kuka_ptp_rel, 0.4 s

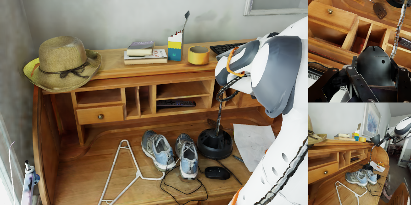R joints 24 -12 -51 -137 5 175 -43, 571 -296 406, 68 -21 -70, 0 96 -29, 53. Camera -271 269 908, 82 -20 -54, -24 -97 0

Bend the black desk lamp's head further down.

PTP_REL {A1 -17.30, A2 1.72, A3 17.53, A4 1.60, A5 -23.78, A6 -2.55, A7 20.07}
GRIP(12.6)
